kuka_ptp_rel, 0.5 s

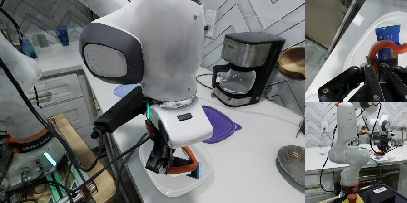R joints -41 -5 -24 -134 -1 131 5, 210 -446 49, -1 0 -100, 94 35 -1, 8. Camera 39 -600 398, 55 61 -57, 74 -67 -2

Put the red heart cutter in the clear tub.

PTP_REL {A1 0.08, A2 0.02, A3 -0.02, A4 0.07, A5 0.00, A6 -0.05, A7 -0.12}
GRIP(31.9)
